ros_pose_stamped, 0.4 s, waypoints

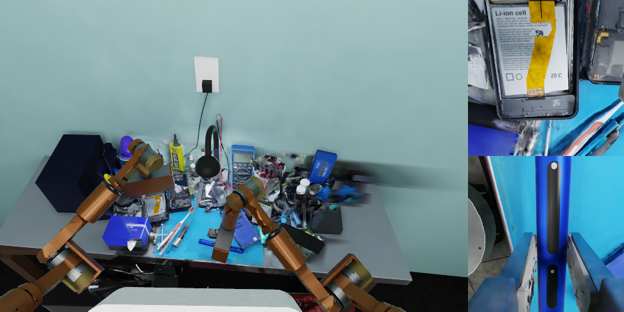R 428 0 55, 7 11 -99, 97 -23 5, 15. L 585 244 90, 9 2 -100, 26 -97 0, 84. Camera -15 -23 960, 68 -1 -73, 1 -100 2
right_pose: {position: {x: 0.4283, y: -0.0002, z: 0.0551}, orientation: {x: -0.782, y: -0.620, z: -0.064, w: 0.021}}
right_gripper: {position: 0.0149}
left_pose: {position: {x: 0.5846, y: 0.2445, z: 0.0895}, orientation: {x: -0.990, y: -0.131, z: -0.047, w: 0.005}}
left_gripper: {position: 0.0840}

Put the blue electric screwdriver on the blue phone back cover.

right_pose: {position: {x: 0.4721, y: -0.0190, z: 0.0553}, orientation: {x: -0.897, y: -0.433, z: -0.082, w: -0.039}}
right_gripper: {position: 0.0000}
left_pose: {position: {x: 0.5843, y: 0.2442, z: 0.0895}, orientation: {x: -0.990, y: -0.131, z: -0.047, w: 0.005}}
